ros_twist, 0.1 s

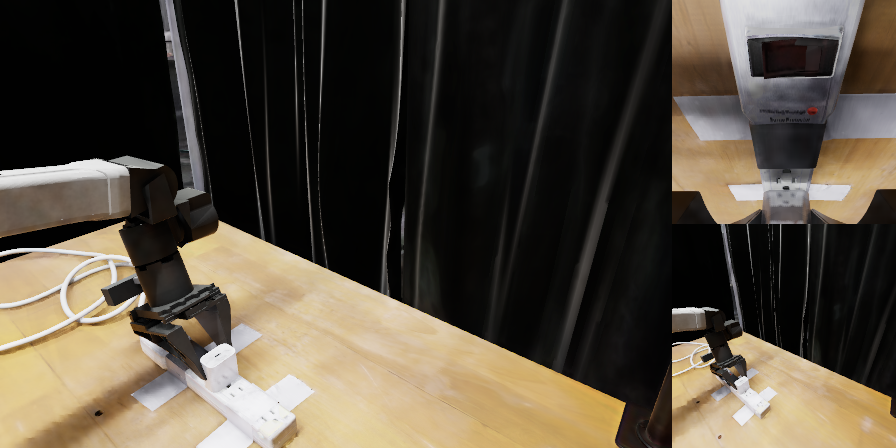R 515 -37 56, 1 -37 -93, 100 1 1, 39. Camera 278 -422 456, 70 56 -43, 63 -78 1

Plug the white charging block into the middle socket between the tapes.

twist: {linear: {x: -0.008, y: 0.003, z: -0.007}, angular: {x: 0.01, y: 0.04, z: 0.00}}
gripper: {position: 0.068}
